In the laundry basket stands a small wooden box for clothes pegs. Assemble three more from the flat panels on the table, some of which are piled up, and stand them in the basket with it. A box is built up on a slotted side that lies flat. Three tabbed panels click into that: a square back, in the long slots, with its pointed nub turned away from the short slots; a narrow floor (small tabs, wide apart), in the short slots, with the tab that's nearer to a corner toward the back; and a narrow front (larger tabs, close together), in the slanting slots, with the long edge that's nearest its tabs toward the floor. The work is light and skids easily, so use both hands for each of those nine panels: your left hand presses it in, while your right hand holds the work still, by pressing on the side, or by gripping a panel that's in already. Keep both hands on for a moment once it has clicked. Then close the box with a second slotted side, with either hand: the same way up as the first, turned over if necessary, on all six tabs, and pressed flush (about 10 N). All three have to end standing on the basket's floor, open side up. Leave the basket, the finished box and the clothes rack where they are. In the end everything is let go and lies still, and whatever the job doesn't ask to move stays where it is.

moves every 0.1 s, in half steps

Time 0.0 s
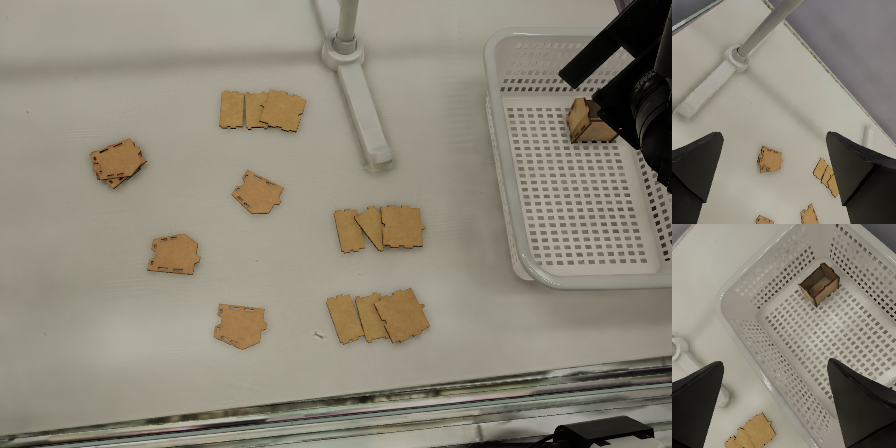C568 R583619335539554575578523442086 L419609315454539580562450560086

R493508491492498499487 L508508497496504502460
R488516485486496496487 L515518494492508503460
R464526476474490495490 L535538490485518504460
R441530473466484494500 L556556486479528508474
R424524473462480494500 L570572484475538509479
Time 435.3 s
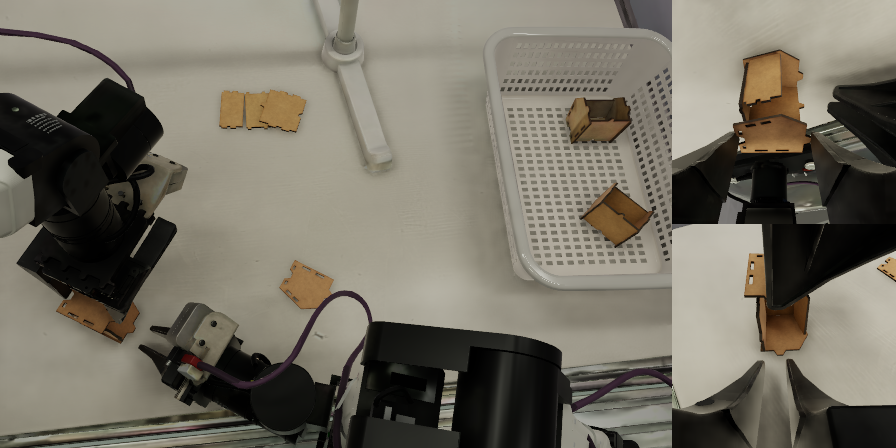C568 R464670280412506547547501588019 L454660285492600497591506460060

L502502514513506495490
L501504512511506495490
L501502512511506495490
L503500512509506495490
L501498510508504497490
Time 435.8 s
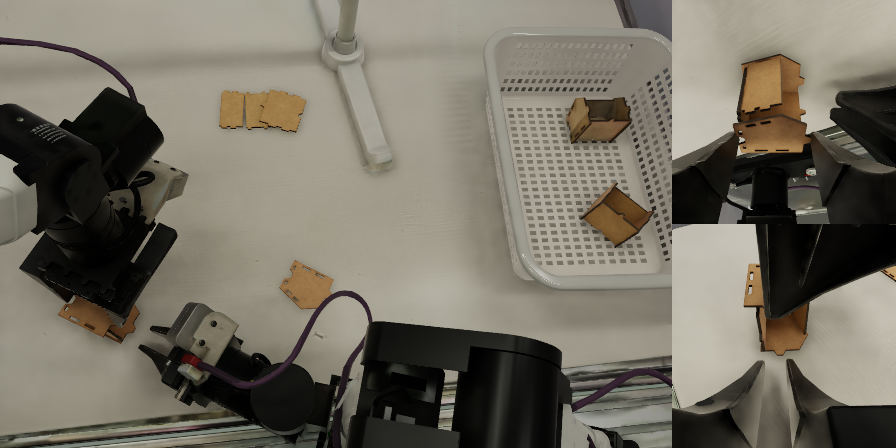C568 R464670280412506547547501588019 L453662285492600497591506460060

L501496512508504497490
L501494512508504497490
L503494512508504497490
L503492512508504497490
L503492512508504497490
L503492512508504497490
L503492512508504497490
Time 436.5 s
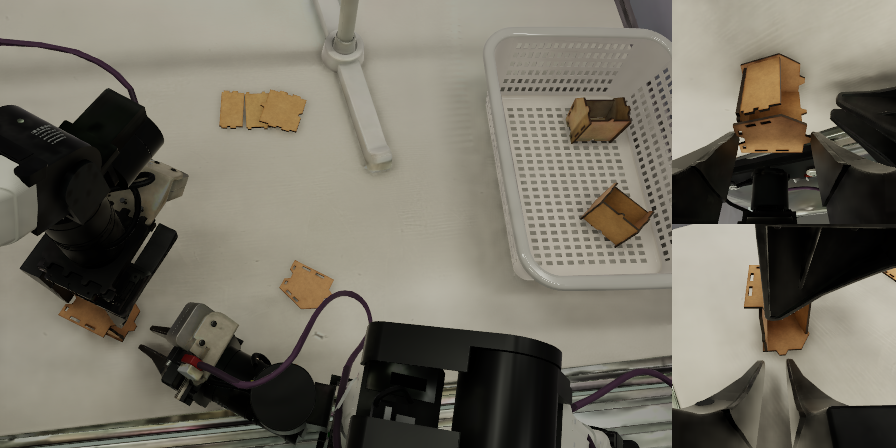C568 R464670280412506547547501588019 L453662285492600497591506459060

L503492510508504497490
L501492508506502497490
L501494506
hold
hold
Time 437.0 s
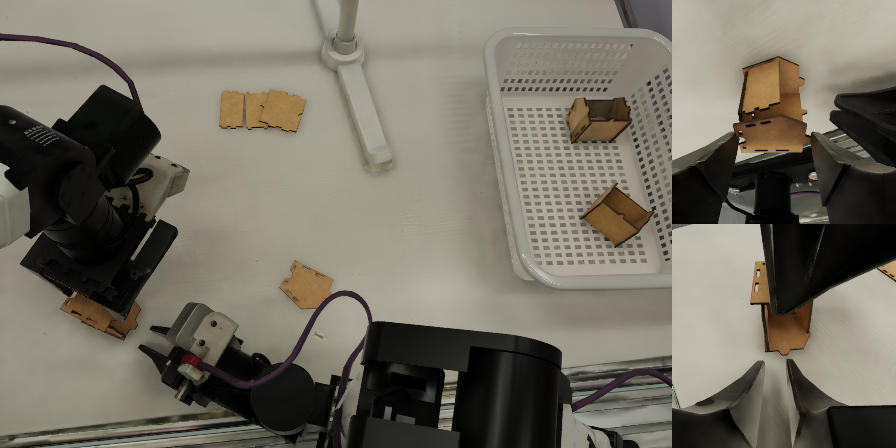C568 R464670280412506547547501588019 L454661286494600501591506458060

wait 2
L500502502502496500490
L502502504502492500490
L501504506504490500490
L502504504504488502490
L500504504504488502490
L500504500502490502490
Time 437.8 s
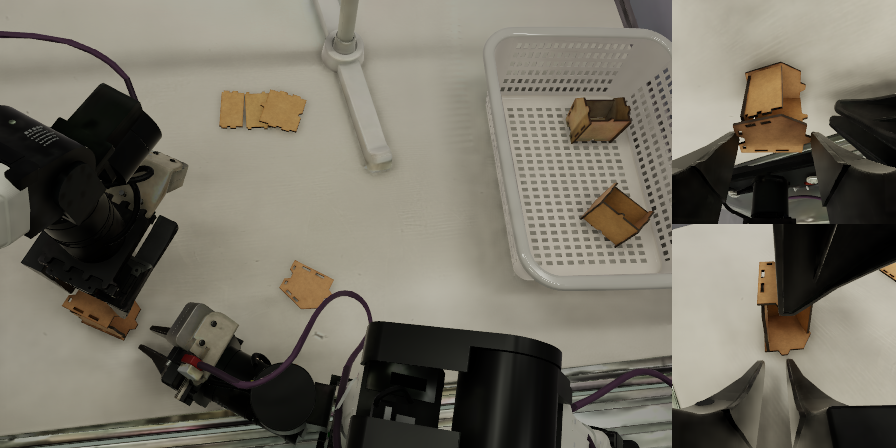C568 R464670280412506547547501588019 L454662287494600503592507461060

L500504498500492502490
L500504496500492502490
L500504496500494500490
L500504496
L500504496
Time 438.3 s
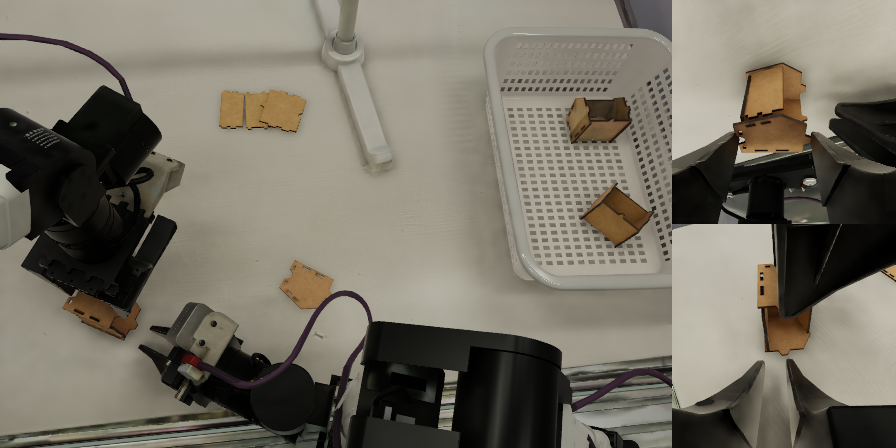C568 R464670280412506547547501588019 L454662287493600503593507464060

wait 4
L502500502
hold
L502504502
L502508502
L500510500
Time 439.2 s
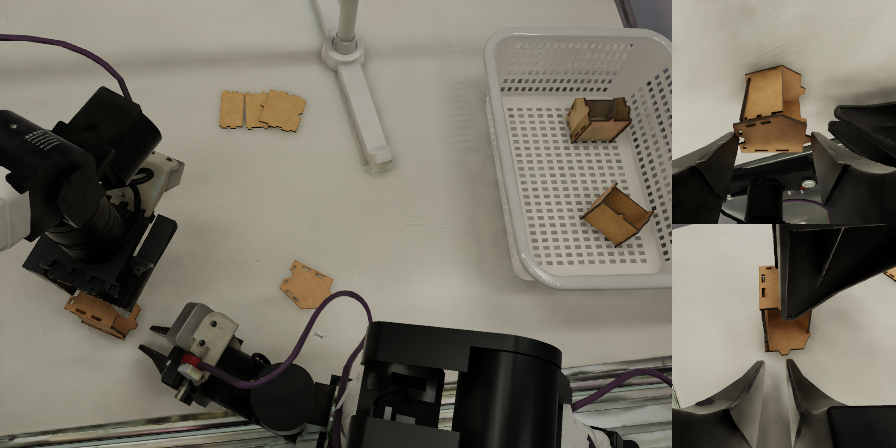C568 R464670280412506547547501588019 L454663287493600503593507464060

L500512498
L500510498
L500508500
L502506502
L502508502
L504512504
L506518505
L506524505
L506530505498500500490
L506540505
L507548507
L506554503496500500490
L504562500
L504560502
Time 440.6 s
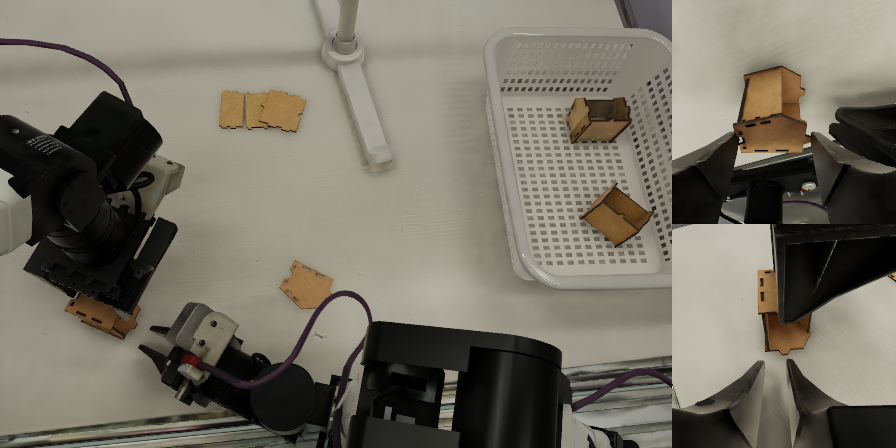C568 R464670280412506547547501588019 L454664287493600504593508464060

L504560502494500499490
L506556503
L506556503
L504552500494500501490
L500546496492500501490
L500536498494500501490
L500528500494500501490
L502524500
L502526500494500501490
L502526500494500501490
L502526500494500501490
L502526500494500501490
L502526500494500501490
L502526500494500501490
L502526500494500501490
L502526500494500501490
L502526500494500501490
L502526500494500501490
L502526500494500501490
L502526500494500501490
L502526500494500501490
L502526500494500501490
L500524498494500503490
L498520496492500503490
L498514498494500503490
L498508498494500503490
L498506500496500502490
L500504502
L500504500496500502517
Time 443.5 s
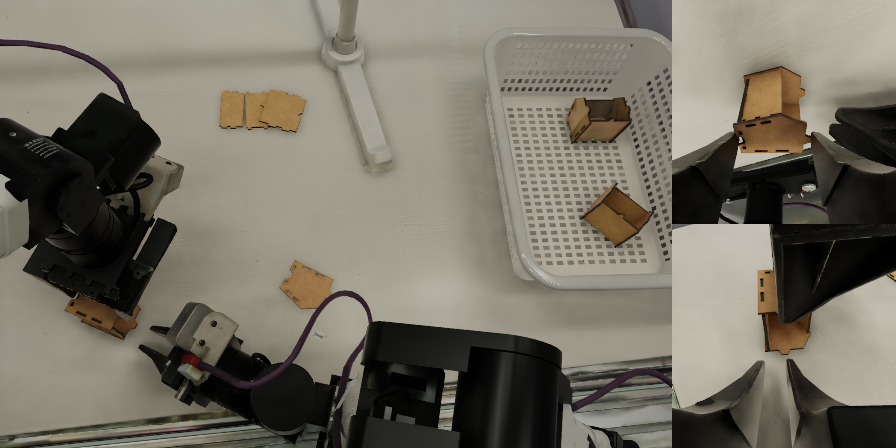C568 R464670280412506547547501588019 L454664287494600505593508464060

L500504500496500502517
L500504502496500502515
hold
hold
hold
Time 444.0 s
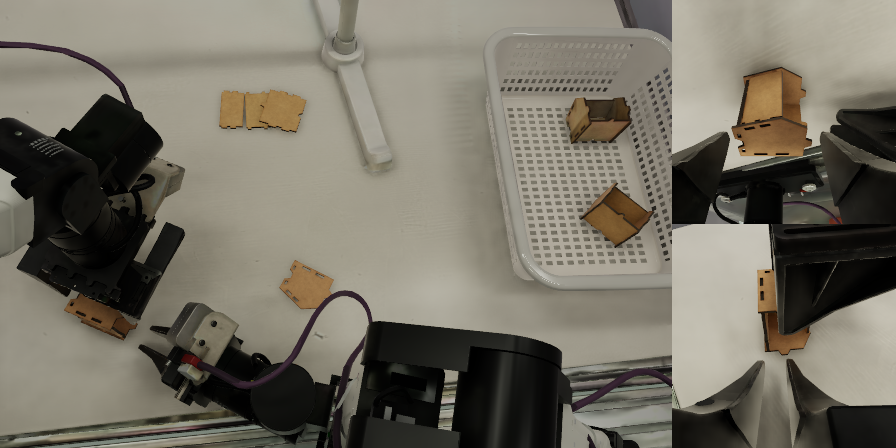C568 R464670280412506547547501588019 L454664286493600503593508464076

hold
L498486498498500502500
L495478491496500502500
L495462491
L493452489
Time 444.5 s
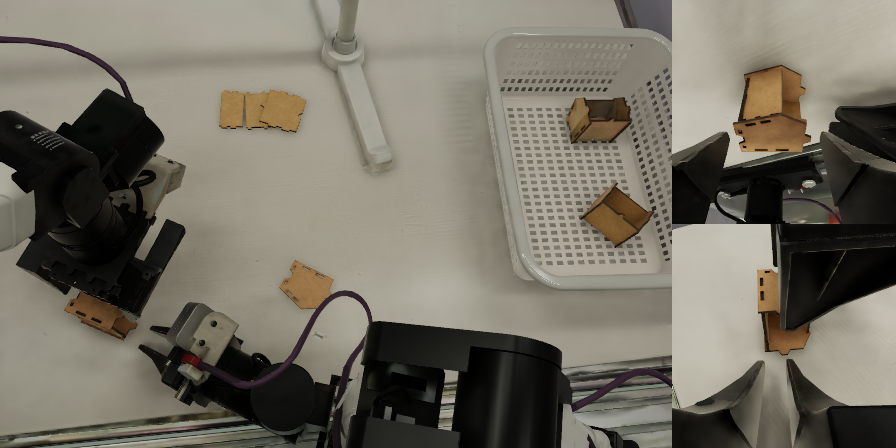C568 R464670280412506547547501588019 L454663287492600502593508464076

L495454491
L496458498500502500500
L496462502
L496466504502502498500
L493476507
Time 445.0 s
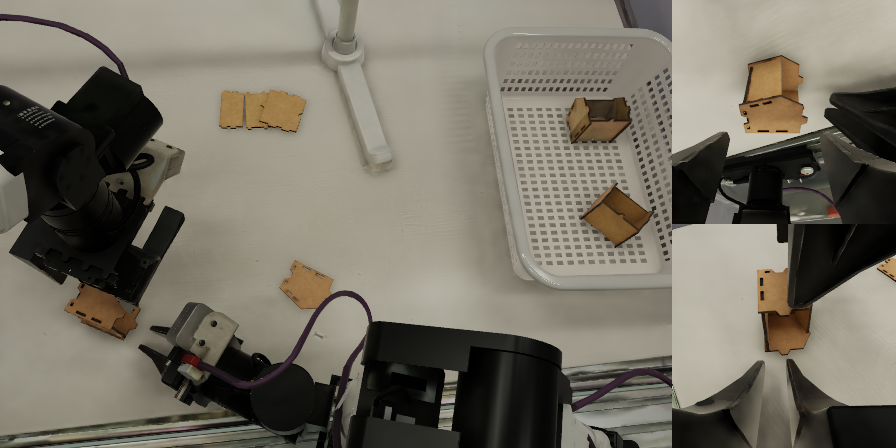C568 R464670280412506547547501588019 L455657288492600502593508464076

L489488505500502498500
L485496504498500498460
L485500508496500498460
L487502507496500498460
L492502503494502497463
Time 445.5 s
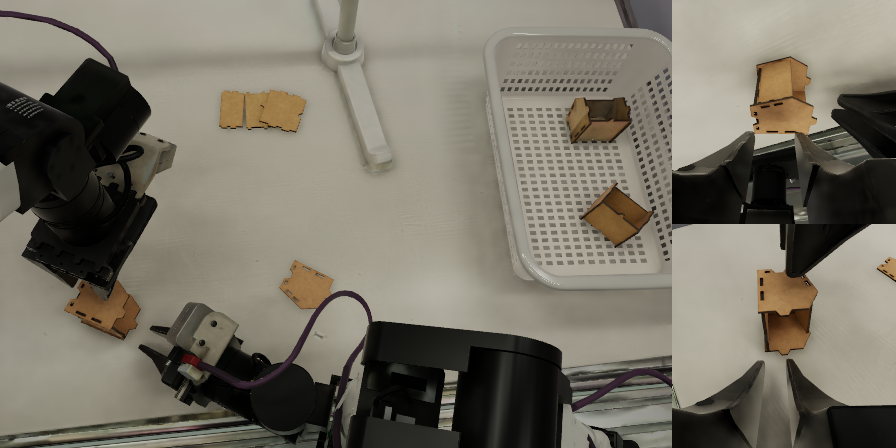C568 R464670280412506547547501588019 L453657289492600502593508465033

L494500501496502498467
L496498500496502498484
hold
hold
hold
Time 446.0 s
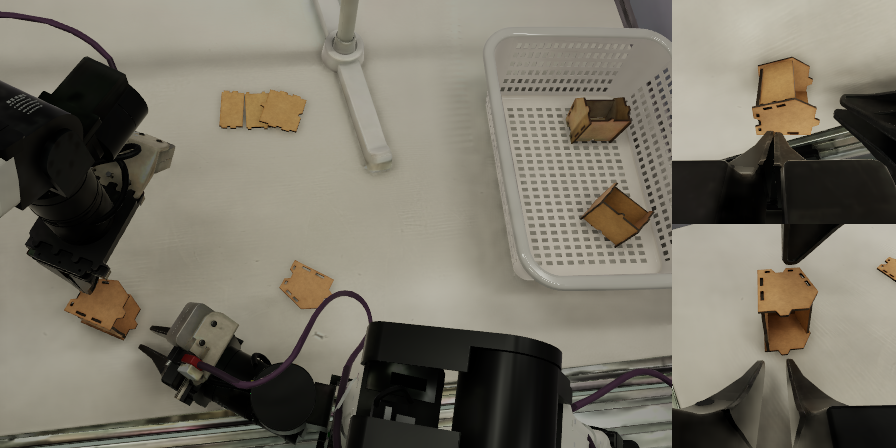C568 R464670280412506547547501588019 L452658289493600500593507465000

hold
hold
hold
hold
hold
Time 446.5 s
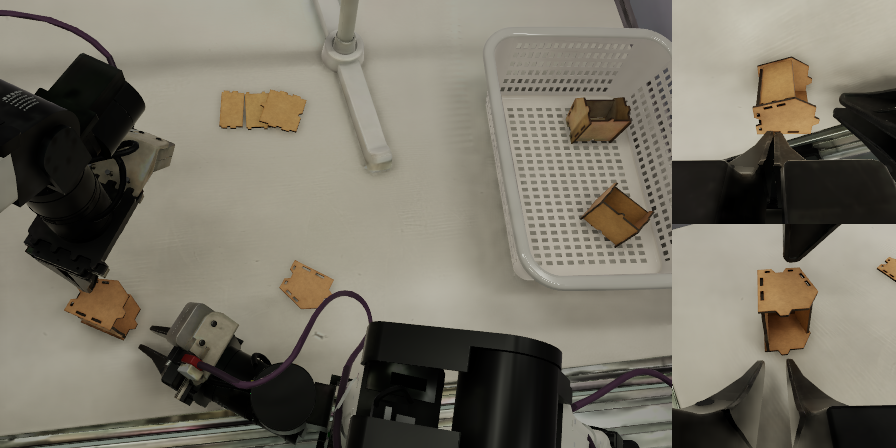C568 R464670280412506547547501588019 L452657290494600500593506464000

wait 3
L502504504502502500500
L503506506504504500500
L503516508504508498500
L503526506504510498500
L502534504502508500500
L500542498500506500500
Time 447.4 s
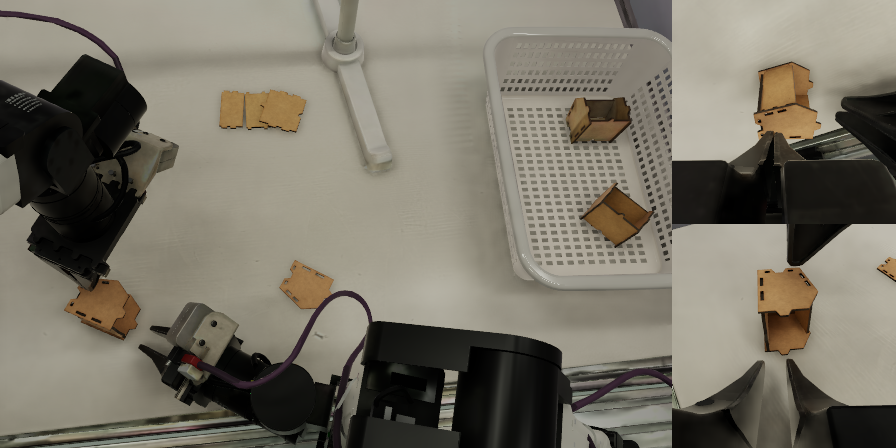C568 R464670280412506547547501588019 L452659290494600501592506461000

L499538492
L499532492500504502500
L501522494
L500518496
L498516496
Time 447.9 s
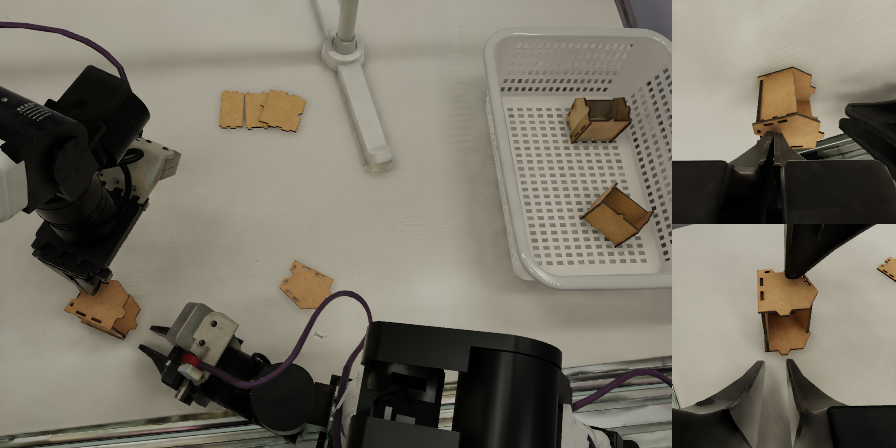C568 R464670280412506547547501588019 L452661290494600500592506461000

L498516496
L498528496
L499540494
L498566496496502502500
L498590498
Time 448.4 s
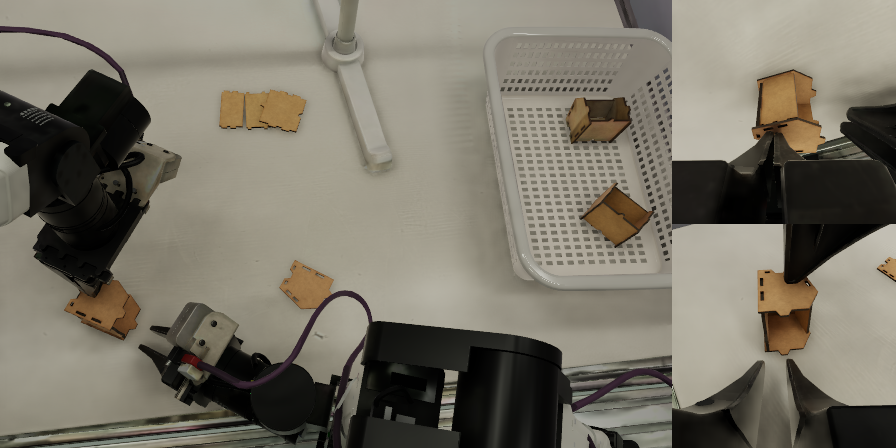C568 R464670280412506547547501588019 L452663290494600500592506460000

L498590498
L502594502498502502500
L502606500
L489606473
L478606445
L475606439
L471606471491502505500
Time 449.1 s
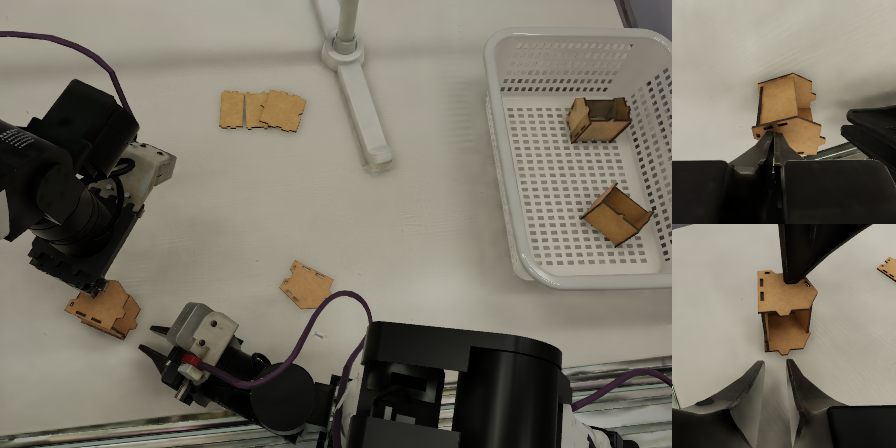C568 R464670280412506547547501588019 L452663290498600508592506461000

L468608500481502510500
L468606519479502512500
L495606526482502514500
L522606535492504513500
L533604508503504512500
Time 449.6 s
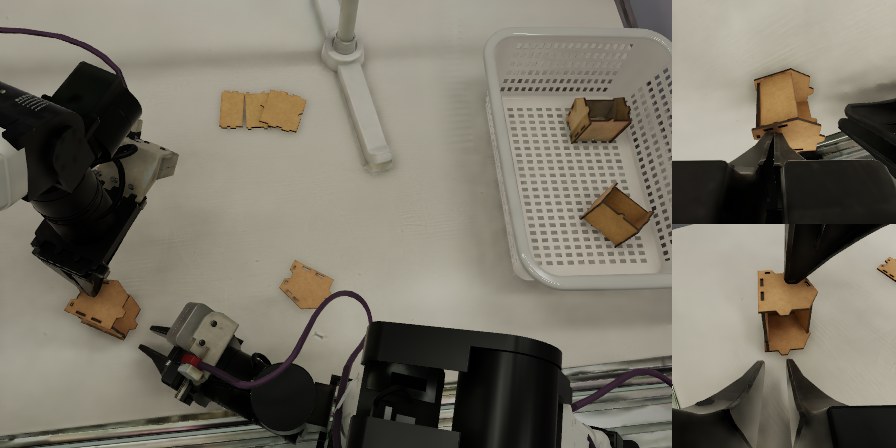C568 R464670280412506547547501588019 L452663290496600494592502460000

L542604483509502509500
L514604467512500503500
L487606452509498495500
L470604440499494490500
L469606470489496495500
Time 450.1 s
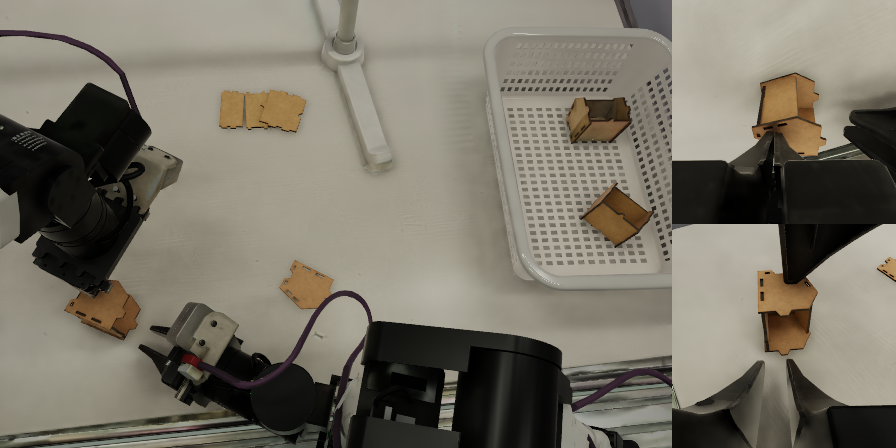C568 R464670280412506547547501588019 L452663290495599509591508459000

L470606501480496500500
L468606519477498507500
L495606526483500512500
L522606535492502513500
L533604508502504514500
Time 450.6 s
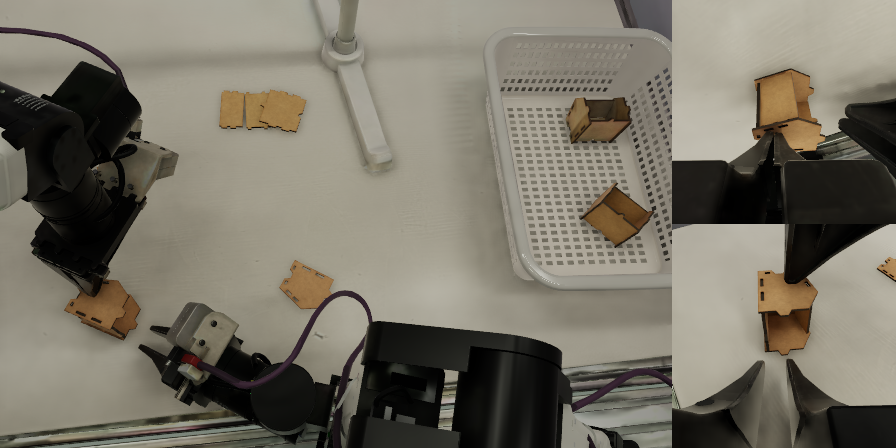C568 R464670280412506547547501588019 L452663290496600494592502460000

L542604481509502511500
L519604492512500503500
L498604502507496495500
L498594502499494488500
L502582500497496490500
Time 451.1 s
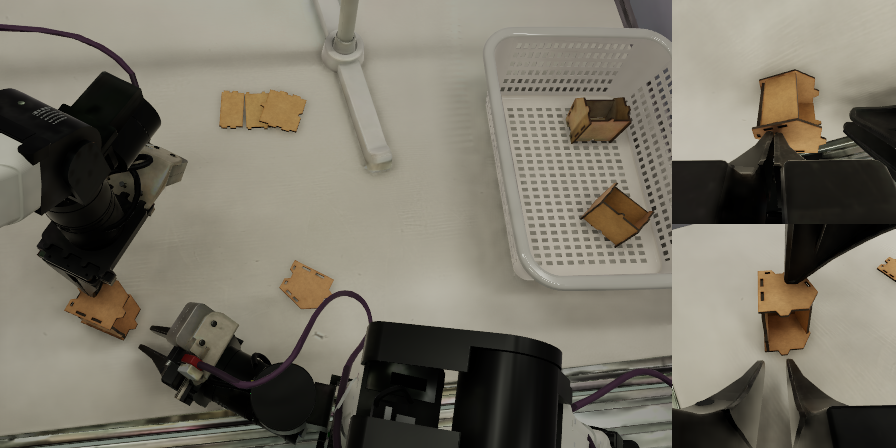C568 R464670280412506547547501588019 L452663290491600500590508458000

L502546498501496494500
L502512498
L502484498502498496500
L501462494
L501458494
L502456496
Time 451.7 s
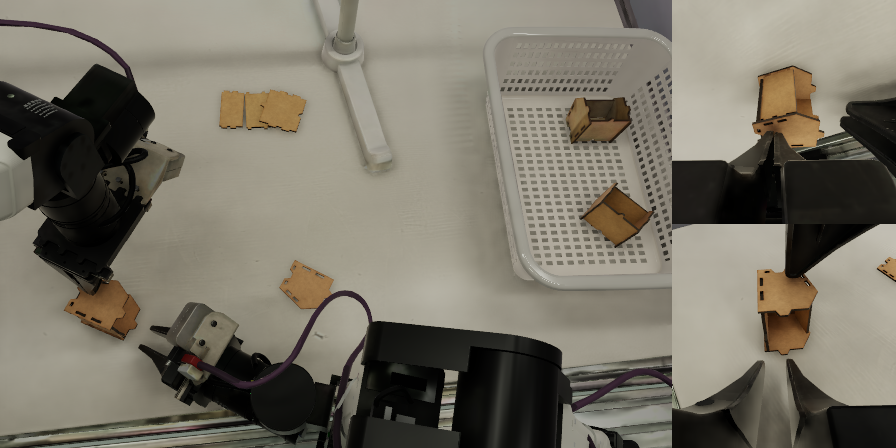C568 R464670280412506547547501588019 L452661290493600499591506458000

L500468496
L499476494
L499482494
L500482498504498496500
L502482500506498497500
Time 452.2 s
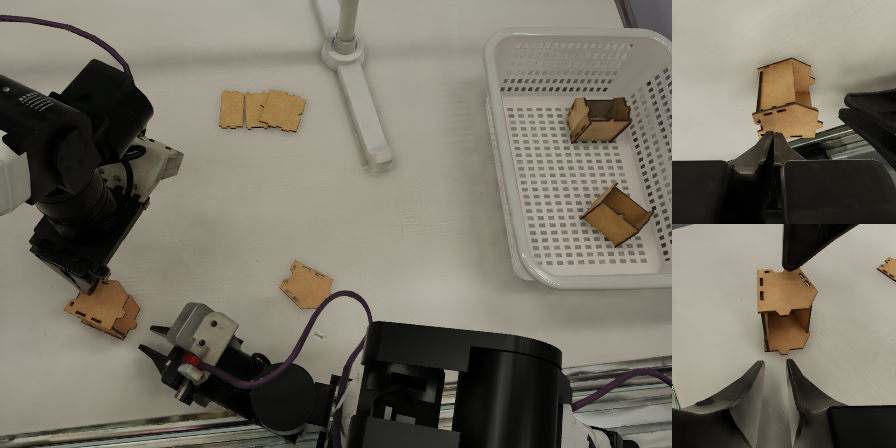C568 R464670280412506547547501588019 L452659289492600498591506458000

L502484500506498497500
L500486500
L500492500
hold
hold
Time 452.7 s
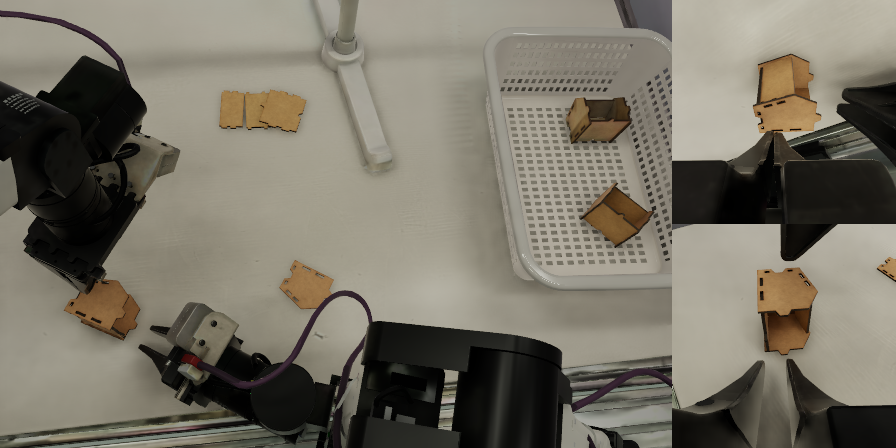C568 R464670280412506547547501588019 L452657289494600500591506459000

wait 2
L502504504502502500500
L501508506502504498500
L502518504502508498500
L500526502502512500500
L498536498502512500500
L497544492498510502500
L495540489498508502500
L497532492498508502500
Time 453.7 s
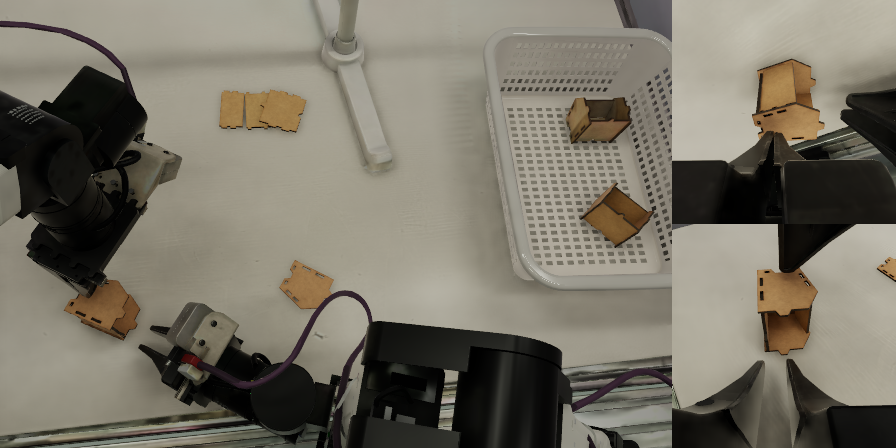C568 R464670280412506547547501588019 L451660289494600501590506457000

L498526496498508502500
L499522494498508502500
L499522494498506502500
L499522494498506502500
L499534494496506502500
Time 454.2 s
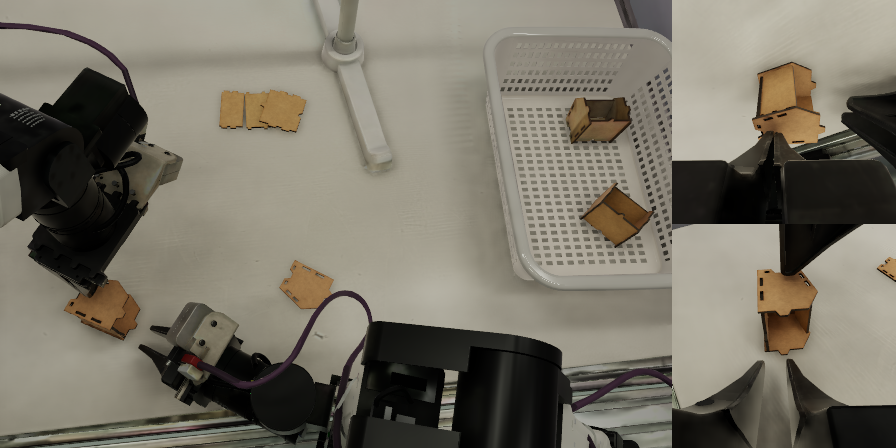C568 R464670280412506547547501588019 L451661289494600502590506456000

L499548494496506502500
L499574494494506501500
L502592496494504501500
L502598496494504501500
L506606501494504501500
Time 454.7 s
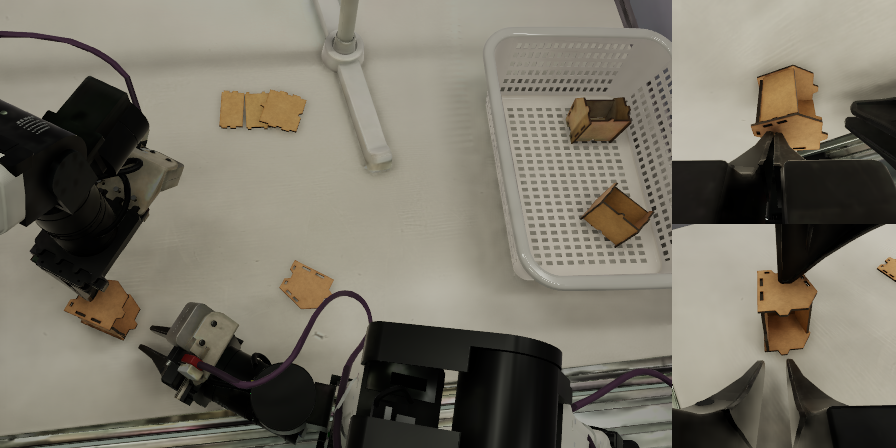C568 R464670280412506547547501588019 L451663289494600501589506456000

L506616501494504499500
L493616473494504499500
L482614446496504500500
L480616441494504499500
L482616444490504503500
L480616445481504508500
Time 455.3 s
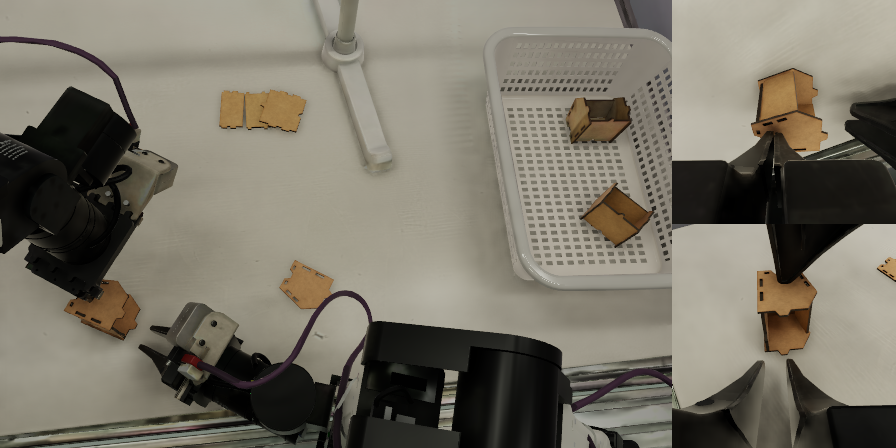C568 R464670280412506547547501588019 L451663289498600509590506456000

L466616462477504507500
L448616480477504507500
L477616491477504509500
L508616503480506514500
L513616508484508520500
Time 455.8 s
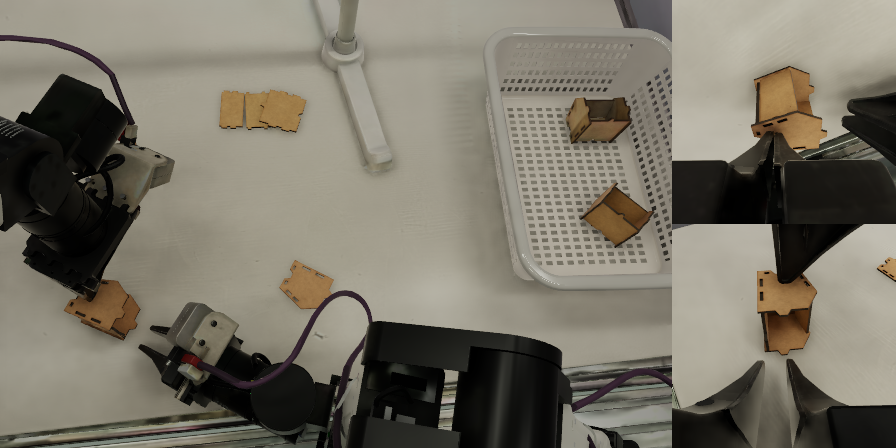C568 R464670280412506547547501588019 L451663289500600501590501456000

L519616478492506515500
L526616451497504508500
L526616445
L500616446494500499500
L476616445485498494500
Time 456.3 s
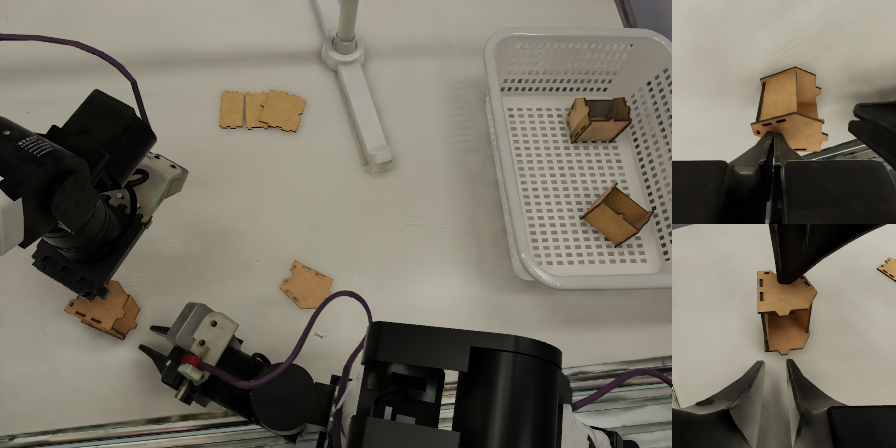C568 R464670280412506547547501588019 L451663288492599509588511454000

L478616445481496494500
L482616444476498495500
L466616462475500503500
L450616480475500505500
L477616491477500507500
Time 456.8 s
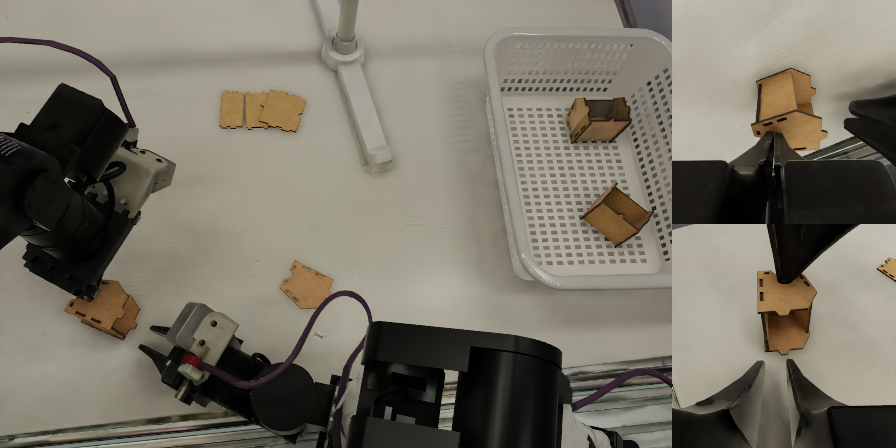C568 R464670280412506547547501588019 L451663289502600507590502456000

L508616505478504514500
L513616508484506518500
L519616478492506515500
L526616451499504508500
L526616445
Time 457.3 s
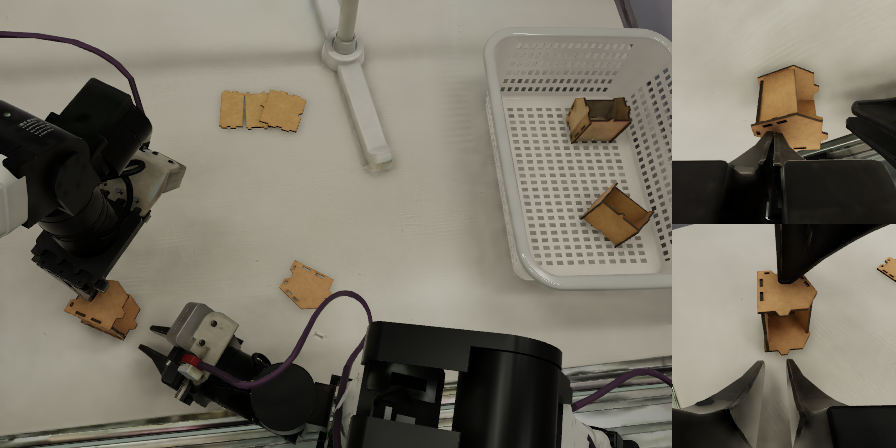C568 R464670280412506547547501588019 L451663289492600504588509454000

L502616446
L476616445485498494500
L489616473481496494500
L506616499476498495500
L508616503478500502500
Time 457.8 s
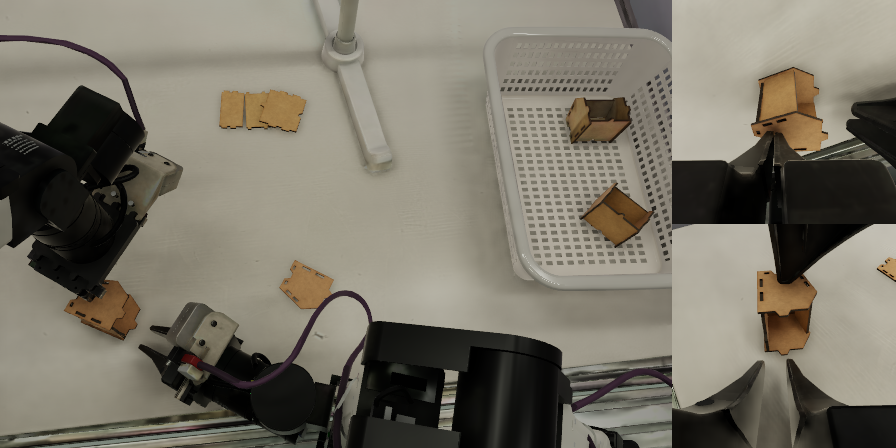C568 R464670280412506547547501588019 L451663289495600508589508454000

L506604501481500504500
L506592501490500499500
L506556501496500498500
L504522500
L504490500498500498500
L502464496
L500458496
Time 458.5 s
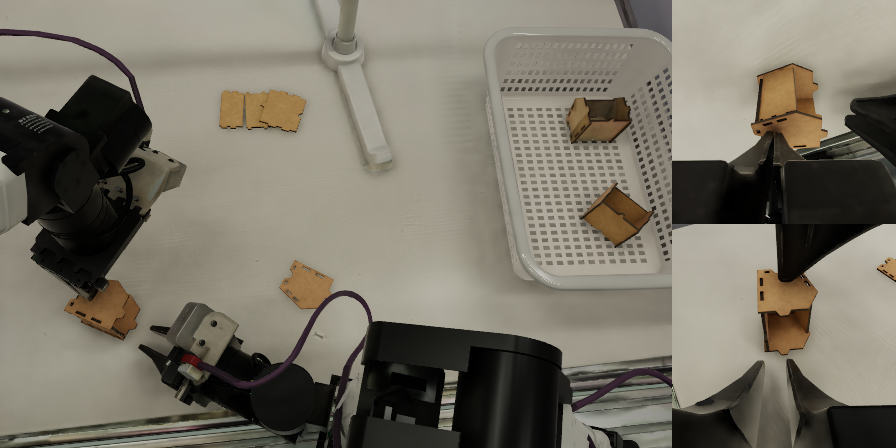C568 R464670280412506547547501588019 L451662289493600501589506454000

L500456496498500500500
L497472492
L495482489
L497488494
L498490498
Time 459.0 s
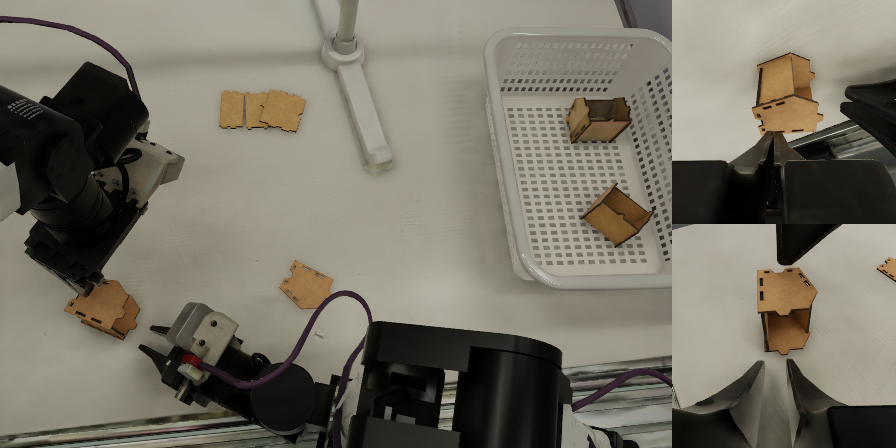C568 R464670280412506547547501588019 L451658288493600500589506454000

L500490500
L500490500
L500492500
L500494500
hold
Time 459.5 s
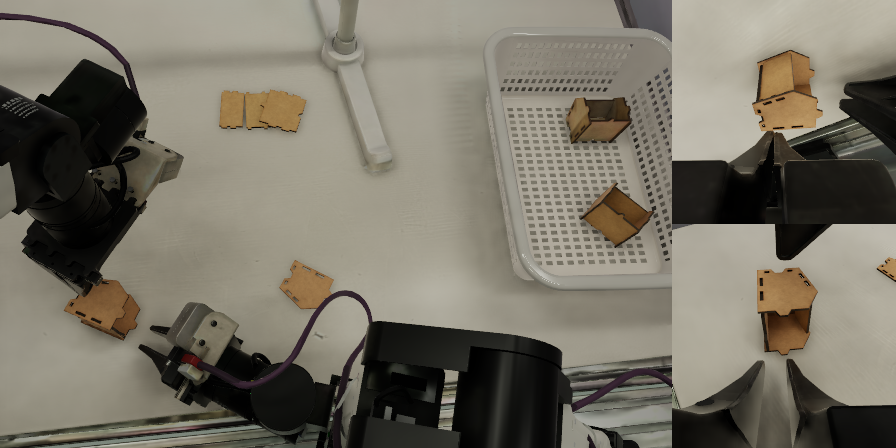C568 R464670280412506547547501588019 L451657288494600501589506454000

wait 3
L502504504502502500500
L503506508
L507512513502506500500
L508518515502508500500
L510526519502508500500
L509534523502508500500
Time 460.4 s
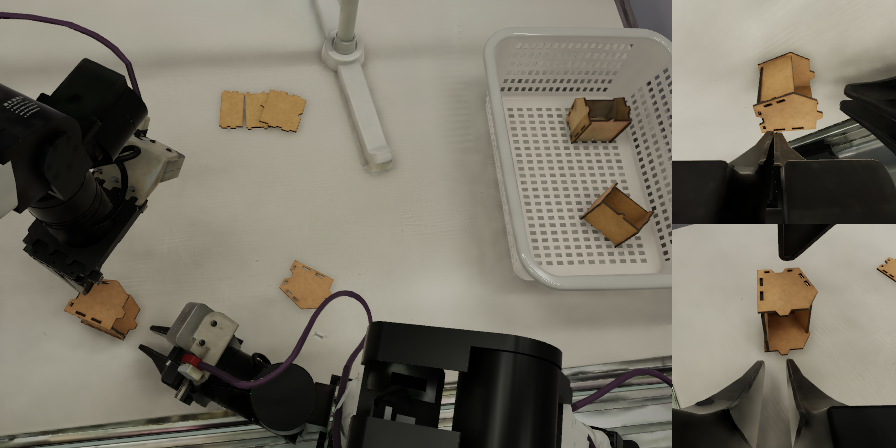C568 R464670280412506547547501588019 L451657289494600501588506453000

L508538519500508500500
L505540513500506500500
L502536504
L500534498
L499530494496504504500
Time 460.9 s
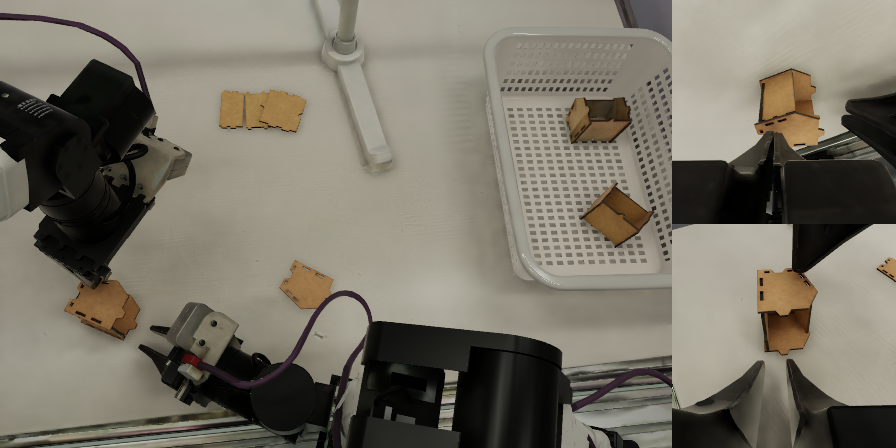C568 R464670280412506547547501588019 L452660291495600503588506452000

L499526494496504504500
L499538494494504503500
L499554494494504503500
L501582492492504503500
L501604490490504501500
